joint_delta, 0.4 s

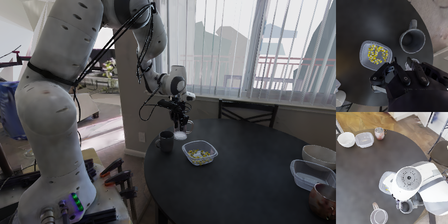R joints 7 31 10 -118 -12 149 21, 573 170 151, 4 -2 -100, -8 100 -2, 42. Camera 21 -518 611, 53 76 -38, 82 -57 1

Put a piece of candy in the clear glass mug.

R447569499594523458438499
